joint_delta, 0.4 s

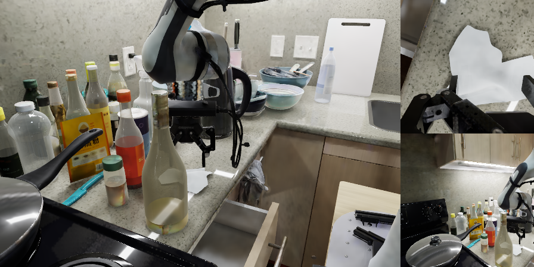R joints 22 19 -34 -131 27 137 34, 488 -88 44, -10 15 -98, 91 41 -3, 79. Camera 159 469 422, 43 -81 -41, -88 -47 0

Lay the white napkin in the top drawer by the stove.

R480545525511561530455460
